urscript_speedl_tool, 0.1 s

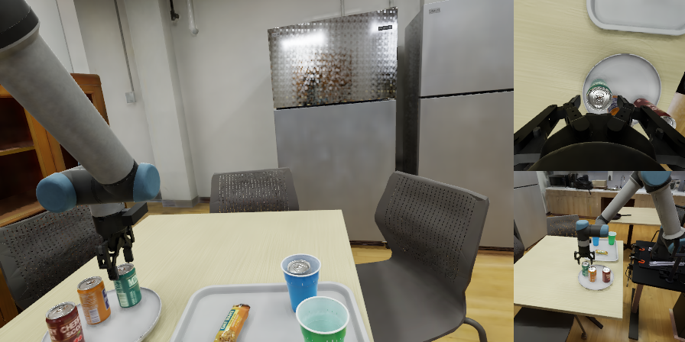R -392 389 691, 0 100 0, -3 0 -100, 76. Camera 503, -2 24 97, 99 10 0

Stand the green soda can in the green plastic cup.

speedl(in_tool([0.000, 0.000, 0.000, 0.00, 0.00, 0.00]), a=5)
rq_move(39)
